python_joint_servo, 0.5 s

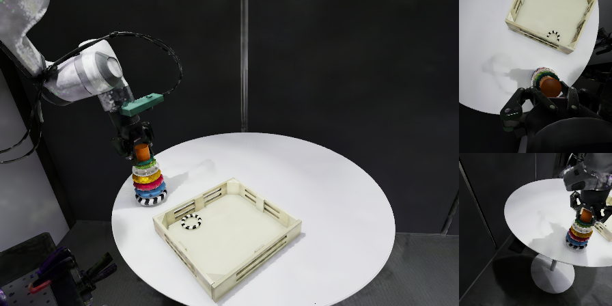R joints 0 16 29 -128 -34 135 -55, 489 205 151, 10 -27 -96, -94 -33 -1, 64. Camera 191 -506 568, 60 64 -49, 72 -69 -2
arm.servo_j([-0.004, 0.272, 0.500, -2.234, -0.595, 2.349, -0.955])
arm.gripper.move(0.064)

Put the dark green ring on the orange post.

arm.servo_j([-0.004, 0.272, 0.500, -2.230, -0.595, 2.349, -0.955])
arm.gripper.move(0.047)
